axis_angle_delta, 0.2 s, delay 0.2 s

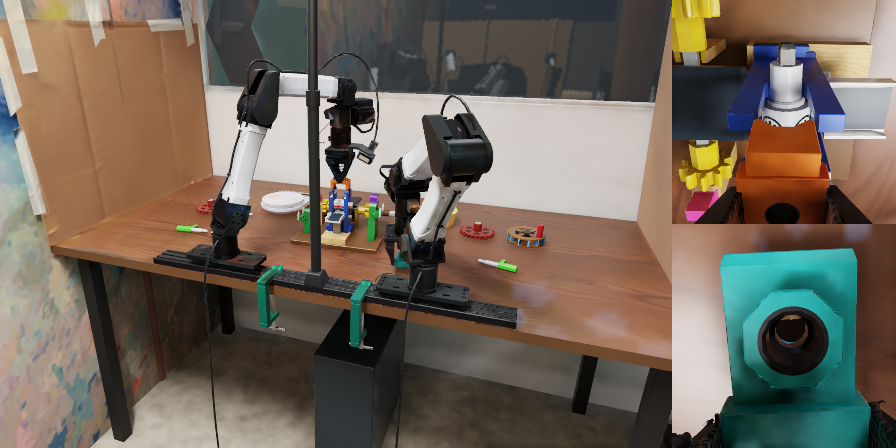R 137 -180 37, 20 4 -98, 20 -98 0, 52. L 300 49 189, 0 -1 -100, -100 -7 0, 32. Camera -982 -405 575, 88 32 -36, 34 -94 0

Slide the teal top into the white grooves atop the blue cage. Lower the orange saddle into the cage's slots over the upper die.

right position: 0.0 0.0 0.0; rotation: 0.53 0.79 0.32 0.1; gripper: 1.2
left position: -0.4 -0.1 -0.2; rotation: 0.46 0.65 -0.61 0.3; gripper: 0.0
